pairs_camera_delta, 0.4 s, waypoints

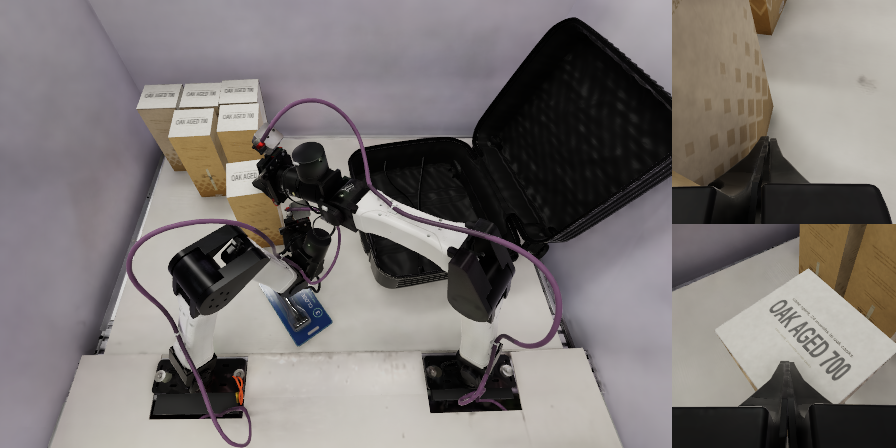R -173 -93 738, -86 -28 43, 47 -74 48, 0. L -130 -1 930, -38 -70 60, 92 -26 28, 0. Camera 852, 1 -52 -85

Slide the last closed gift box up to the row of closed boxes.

R: position x=+14 y=-9 z=-27 rotation rx=+0.9 ry=+0.6 rz=-0.2 | L: position x=+0 y=+0 z=+0 rotation rx=+0.0 ry=+0.1 rz=+0.2
